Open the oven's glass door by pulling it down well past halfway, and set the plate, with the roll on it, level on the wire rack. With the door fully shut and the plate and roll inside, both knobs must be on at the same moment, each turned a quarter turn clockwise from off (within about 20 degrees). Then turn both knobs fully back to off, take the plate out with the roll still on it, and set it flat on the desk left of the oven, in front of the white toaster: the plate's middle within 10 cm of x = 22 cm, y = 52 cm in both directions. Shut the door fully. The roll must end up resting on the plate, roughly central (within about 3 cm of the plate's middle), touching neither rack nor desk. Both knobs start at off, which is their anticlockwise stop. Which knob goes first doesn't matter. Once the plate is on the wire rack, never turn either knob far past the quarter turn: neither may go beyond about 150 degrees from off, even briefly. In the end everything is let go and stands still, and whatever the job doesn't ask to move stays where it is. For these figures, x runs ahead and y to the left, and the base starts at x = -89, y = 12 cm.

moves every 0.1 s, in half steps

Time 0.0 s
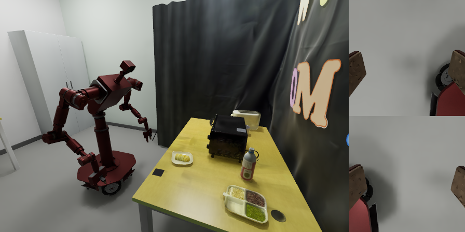C520 R349745492511599495471499404074e282635509 L417744682513599494468499405074e351636712

L509488497499500498500 B500500499
R510496492 L518478492499500496500
R510496492 L535460484497500491500
R507498496 L549444477496500487500
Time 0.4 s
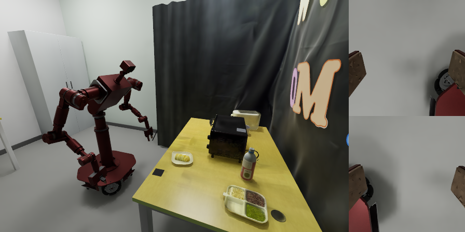C520 R349745492511599496471499404074e282635509 L422739680517598493468499405074e351636712

R507498496 L565424472495500485500
R507498496 L577410466494500481500
R503498497 L581406465493500479500
L583404464493500479500
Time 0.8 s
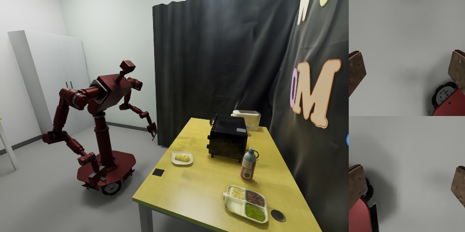C520 R349745492511599496471499404074e282635509 L440718673532594489468500405074e352637711

L583402464493498479500
L585402464493498479500
L585402464493500479500
L585402464493500479500
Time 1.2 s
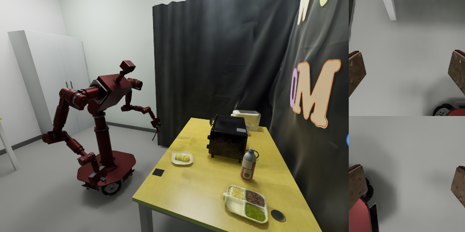C520 R349745492511599495471499404074e282635509 L458696665547587485469500405074e360640708

L585402464493500479500
L585402464493500479500
L583400464494500477500
L582396467493498473500
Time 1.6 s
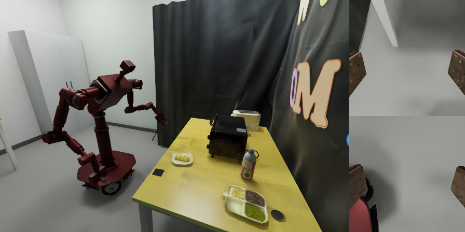C520 R349745492511599495471499404074e282635509 L476674658562577481470501405074e371644702

L579394472490496470500
L579390476491496467500
L575388478491496467500
L575388479491494465500
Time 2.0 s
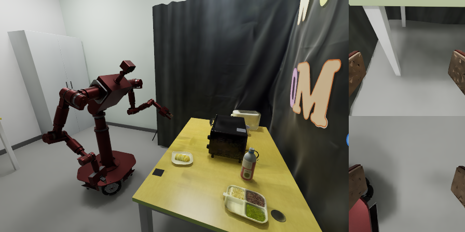C520 R349745492511599495471499404074e282635509 L493650653579557479473502404074e381645696

L575388479490494463500
L573388480490494463500
L572388481491494465500
L571390479491494465500
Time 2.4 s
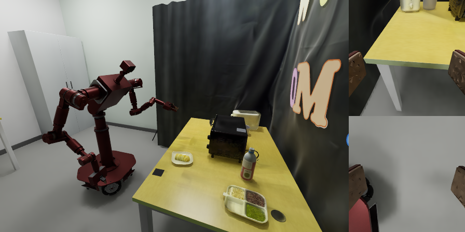C520 R349745492511599495471499404074e282635509 L507629649591535480478501403074e389646690

L561404482492496469500
L550422486494496475500e547494491
L537446490496498482500e538494500
L523464494499498490500
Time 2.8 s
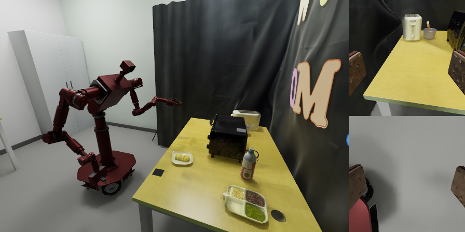C520 R349745492511599495471499404074e282635509 L518611646597515481481500402074e398645687

L511484496
L503496497
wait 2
B503496498
B507493497
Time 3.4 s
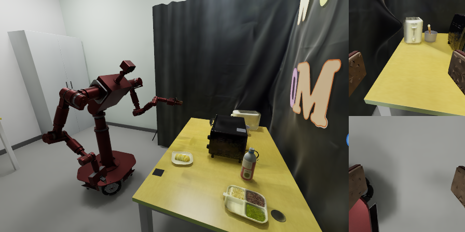C520 R349745492511599495471499404074e282635509 L519609646597514482482500402074e400644685

B510489496
B513487495
B513486494
B513486494
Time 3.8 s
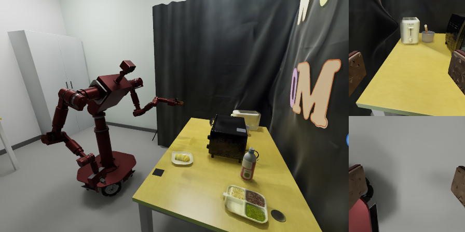C520 R350745487511599495470499405074e282635506 L521609640597514481481500402074e402644681

B513486494
B513486494
B514486495
B514486495
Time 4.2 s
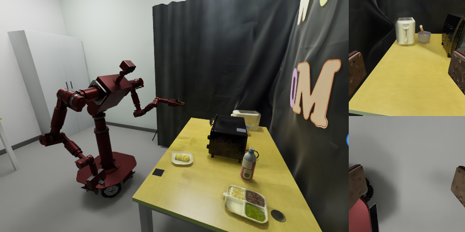C520 R350745483511599495469499405074e283635502 L524609633597514480480500402074e404644675

B514486495
B514485494
B513485494
B513486494
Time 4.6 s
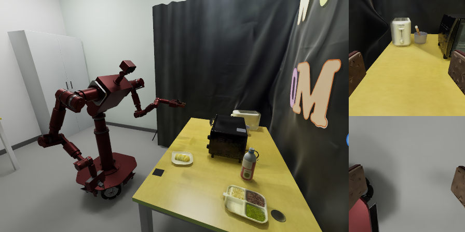C520 R351745478511599495468499405074e284635497 L526609626597514479479500402074e407644670

B513486494
B513486494
B514486495
B514486495
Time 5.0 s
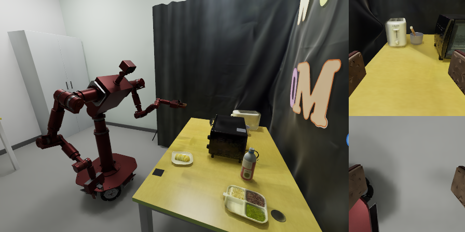C520 R351745473511599495467499406074e284635494 L528609620597514478478500403074e409644665

B514486494
B513486494
B513486494
B513486494
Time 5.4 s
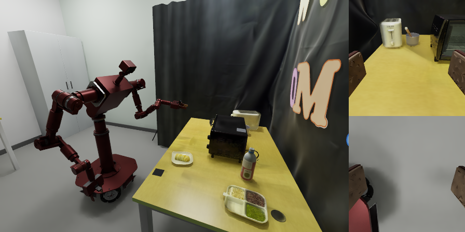C520 R352745468511599495466499406074e285635489 L530609612596514477476500403074e412644659

B514486495
B514486495
B514486495
B513486494
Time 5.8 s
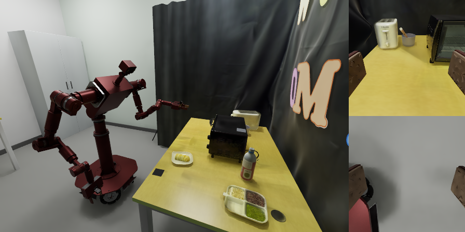C520 R352745463511599495465499406074e286635485 L532609606596514476475500403074e415644653

B513486494
B513486494
B513486494
B514486495
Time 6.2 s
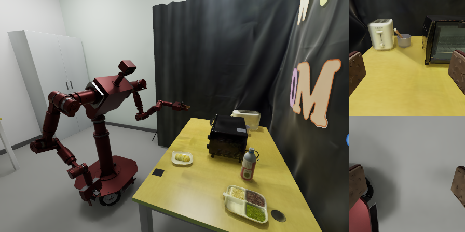C520 R353745458511599495464499407074e287635481 L534609598596514475474500403074e417644648

B514486495
B514486494
B514486494
B513486494
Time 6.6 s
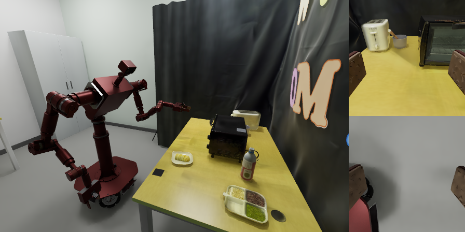C520 R353745453510599495463499407074e287635476 L536609591595514473473500404074e420644642

B513486494
B513486495
B513486495
B514486495
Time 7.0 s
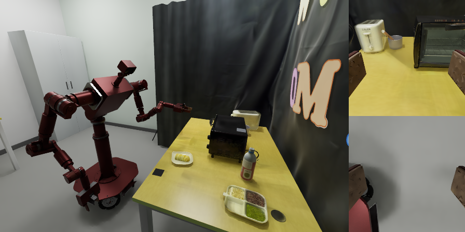C520 R353745448510599494462499408074e288635472 L538609585595514472472500404074e422644636

B514486494
B514485494
B514485494
B513485494
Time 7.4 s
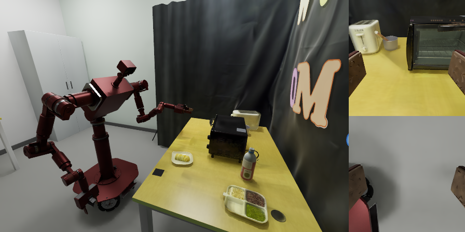C520 R353745443510599494461499408074e288635468 L539609577595514471471500404074e424644630

B513486494
B513486494
B513486495
B514486495
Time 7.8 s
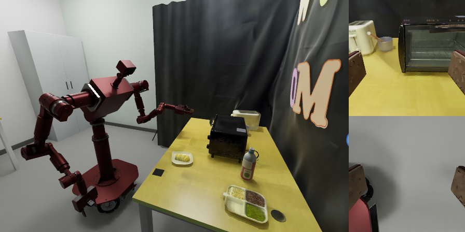C520 R353745438510599494460499409074e288635464 L541609570594514470470500405074e427644625

B514486495
B514486494
B514486494
B514486494
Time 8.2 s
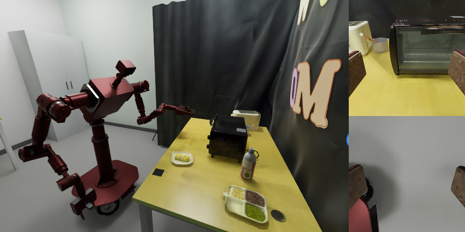C520 R353745433510599494459499409074e289635459 L543609563594514469469500405074e429644619

B513486494
B513486495
B513486495
B514486494
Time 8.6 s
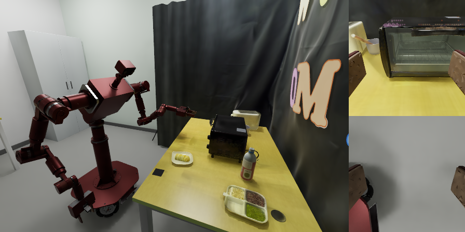C520 R353745428510599494458499409074e289635455 L544609556594514468468500405074e431644613

B514486494
B514486494
B514486494
B513486495
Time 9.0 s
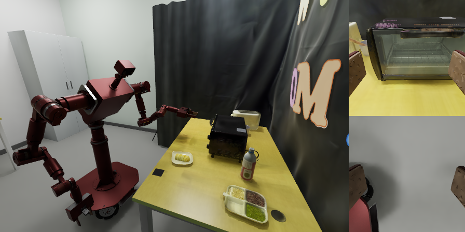C520 R353745423510599494456499410074e289635451 L545609549593514467467500406074e433644607

B513486495
B513486495
B514486494
B510490496
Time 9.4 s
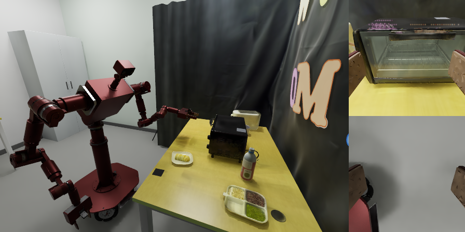C520 R353745418510599494456499410074e290635447 L547609542593514466466500406074e434644602

B507494497
hold
hold
hold
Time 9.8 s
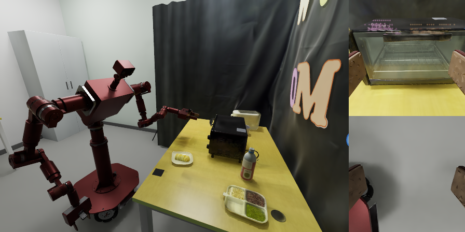C520 R353745417510599494455499411074e290635446 L547609540593514466465500406074e436644600

hold
L507502496516502492500
L513504491531504486500
L525504482557504474494
L535504477580506462494
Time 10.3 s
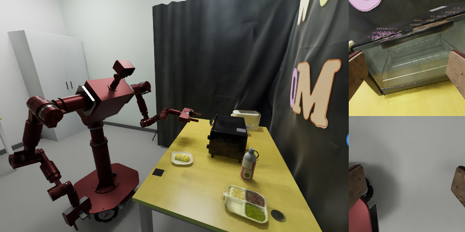C520 R353745417510599494455499411074e290635446 L551611537594511467465536414069e442643604

L541504474590506457489
L542506473595506457489
L542504473595506457489
L545504474592506456489
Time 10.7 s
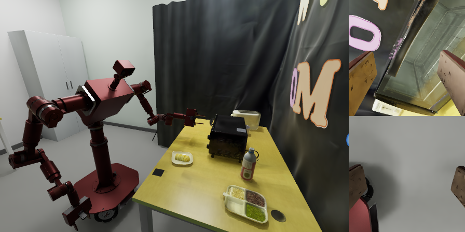C520 R353745417510599494455499411074e290635446 L558612531594505467481588457054e456638612

L550502471574506465489
L556500473557504474490
L554498478531502486489
L549498481509502495489
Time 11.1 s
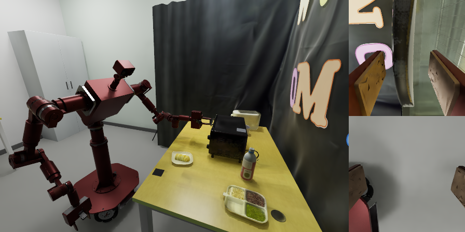C520 R353745417510599494455499411074e290635446 L571613525594500465500600500035e469630612

L529498487502502499489
L515498494502500499489
L505498497499500498489
L502498499500500500489
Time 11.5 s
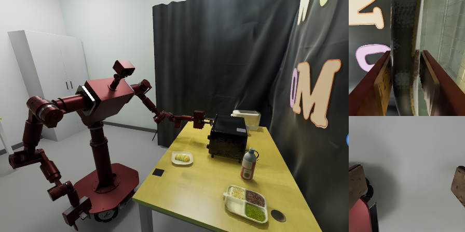C520 R353745417510599494455499411074e290635446 L574613524594499465501600500021e471629610

L500500500500500500489
L500500500500500500494
L500500500500500500494
L489502506501498502495
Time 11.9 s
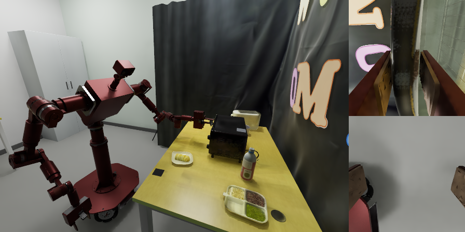C520 R353745417510599494455499411074e290635446 L574613524594500465501600500021e471628610

L478504509502498504508
L453508518502500504500
L434516524502500508500
L428530527503500510500
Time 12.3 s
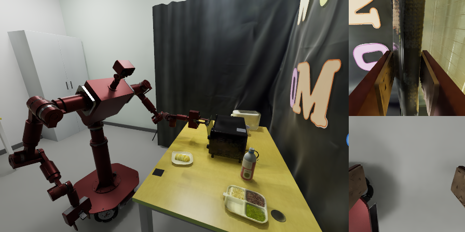C520 R353745417510599494455499411074e289635446 L563615527594505465496600502021e465632615

L426540528503500510500
L428548527502500508500
L432554525502500508508
L440554523506500511514
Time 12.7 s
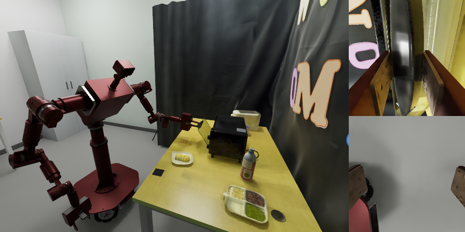C520 R353745417510599494455499411074e289635446 L548625532593511465489599504028e455636622

L448554521504500512507
L457546516504500512510
L465538514505500513511
L478540510505500518509
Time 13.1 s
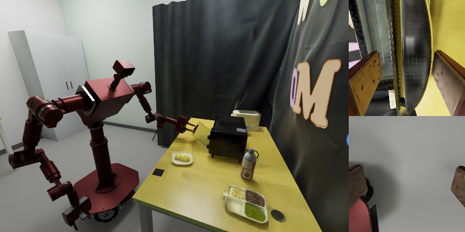C520 R353745417510599494455499411074e289635446 L540633536592520466481598507043e449638626

L488548504507500521506
L496552500507500521500
L500554500509500520500
L502550499508500519500
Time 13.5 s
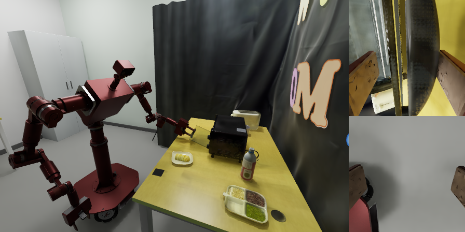C520 R353745417510599494455499411074e289635446 L538645537587536468466593513049e450638625

L504546498505500518500
L504532498505500513500
L504518498503500510500
L502508499
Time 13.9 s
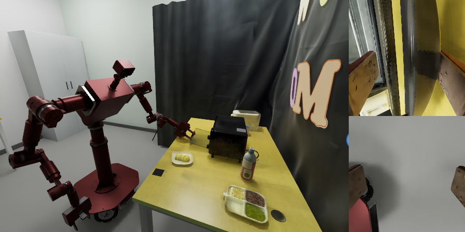C520 R353745417510599494455499411074e289635446 L539653536583547469456588517049e453637623

hold
hold
hold
L487492505
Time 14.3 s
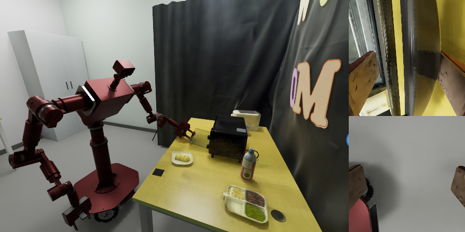C520 R353745417510599494455499411074e289635446 L539652536583547469456588517049e452637623

L474484507
L453474489500500500491
L434464470500500500491
L432466436500508500478
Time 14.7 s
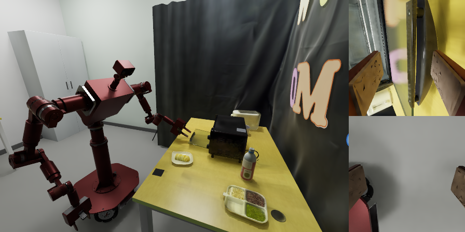C520 R353745417510599494455499411074e290635446 L528646532583547469457588518034e451639620

L435472412501516502480
L450490406505544504490
L463508409508568507494
L475522418512584510495
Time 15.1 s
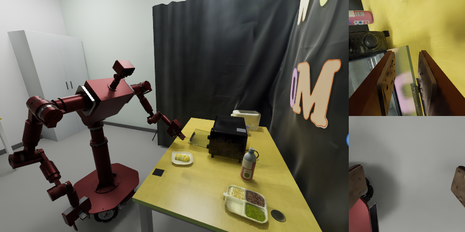C520 R353745417510599494455499411074e289635446 L516646511561553441465585539017e459634618

L480528420514596509500
L487524434511588508495
L496510463506550506500
L498508467506542506500
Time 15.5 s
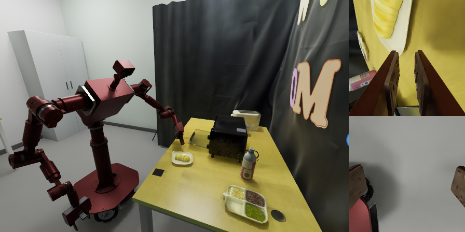C520 R353745417510599494455499411074e289635446 L513651499520560423489580560012e482616625

L492512468506542506500
L503504476504530507500e541454471
L497506472505532504500e532466458
L493502483502518504500
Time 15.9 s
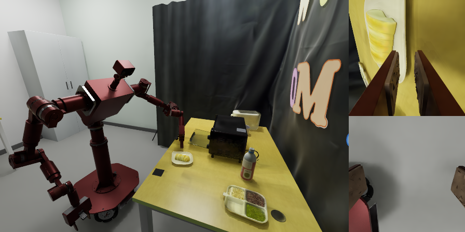C520 R353745417510599494455499411074e290635446 L513653494499563423503577563012e491606619

L497496495
hold
hold
hold
L499510494498498501500
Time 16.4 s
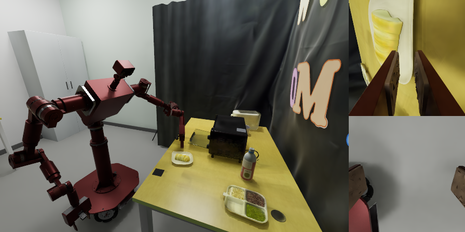C520 R353745417510599494455499411074e289635446 L513652493498563422503578563012e492605617

L498518488499496503500
L498524483
L499526480
L499520478
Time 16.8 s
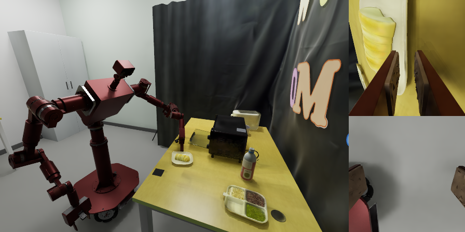C520 R353745417510599494455499411074e289635446 L512658489498563422501578563012e491607614

L498514476
L498508483
L499504489
L500502496500500500488
